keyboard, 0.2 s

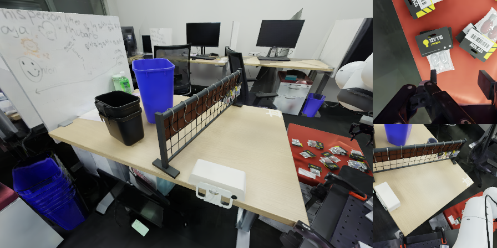R 976 554 654, 0 100 0, -64 0 77, 58. Camera 460, -1 54 84, 100 1 0

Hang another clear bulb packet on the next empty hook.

> d2 f2 s1 q2 x1
